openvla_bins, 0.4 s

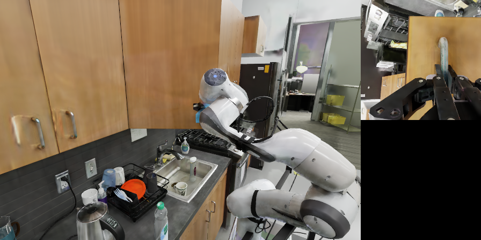R 127 -40 888, 6 29 96, -100 1 6, 12. Camera 802, 0 -96 -27

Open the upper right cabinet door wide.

109 147 57 128 162 137 0
